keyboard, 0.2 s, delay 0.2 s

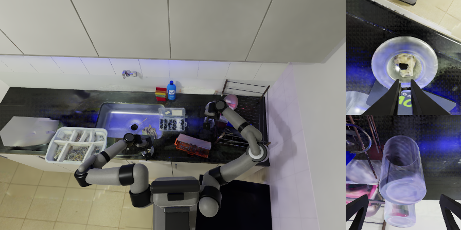R 211 1086 577, 17 96 24, -97 12 22, 89. L -210 1234 406, 1 100 1, -94 1 -34, 14. Camera 1282, -2 88 47, 100 2 0

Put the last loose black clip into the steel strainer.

R> d2 f6 s2 L> f3 s1 x14
